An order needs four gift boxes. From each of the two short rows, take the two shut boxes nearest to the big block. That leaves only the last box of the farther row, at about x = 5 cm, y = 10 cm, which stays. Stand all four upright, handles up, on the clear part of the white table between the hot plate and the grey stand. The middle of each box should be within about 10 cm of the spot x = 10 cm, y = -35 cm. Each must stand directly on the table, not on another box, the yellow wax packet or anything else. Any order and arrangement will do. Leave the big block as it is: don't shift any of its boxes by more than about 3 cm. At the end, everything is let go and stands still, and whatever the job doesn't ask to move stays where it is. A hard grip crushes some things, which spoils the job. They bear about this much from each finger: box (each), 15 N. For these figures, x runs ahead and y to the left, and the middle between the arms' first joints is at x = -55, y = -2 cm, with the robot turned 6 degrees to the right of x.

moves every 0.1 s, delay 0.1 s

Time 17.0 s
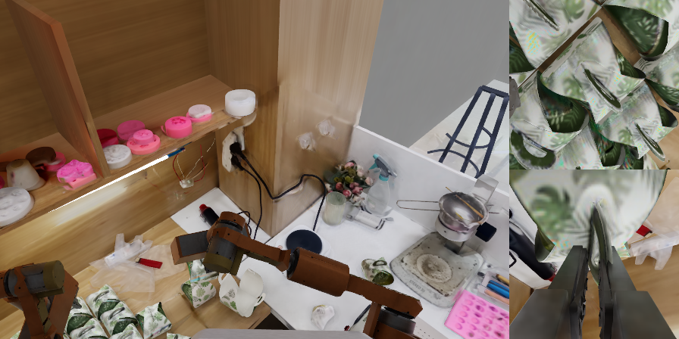C540 R470687394470586542407485466004e565657338 L394710360499597524504476597084e418711305

R567500520501526499500
R567501520500526500500
R567502520500526500500
R567504520500526499500e519516499
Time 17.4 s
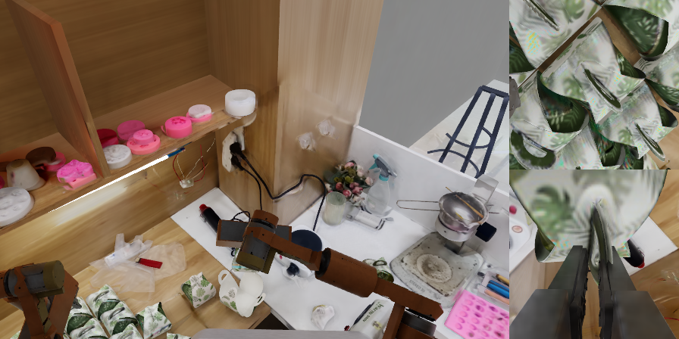C540 R499687402489586550401485504004e577664340 L394710360499597524504476597084e418711305

R566505519500526499500e516516497
R565507518500526500500
R566508519500526500500
R566510520500526500500
